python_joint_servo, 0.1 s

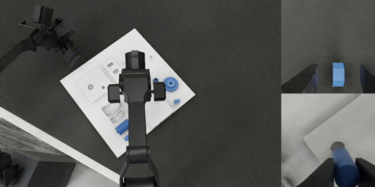R joints 23 119 101 -62 0 0, 404 -82 88, 16 7 -99, 39 -92 0, 12. L joints 4 126 99 -38 16 31, 522 235 52, 42 -25 -87, -51 -86 0, 30. Camera 185 -180 897, 27 11 -96, 34 -94 -1
right.servo_j([0.394, 2.071, 1.760, -1.089, -0.001, -0.005])
right.gripper.move(0.012)
left.servo_j([0.064, 2.207, 1.727, -0.655, 0.285, 0.539])
left.gripper.move(0.030)

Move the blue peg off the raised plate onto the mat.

right.servo_j([0.309, 2.058, 1.739, -1.082, -0.002, -0.011])
right.gripper.move(0.007)
left.gripper.move(0.029)
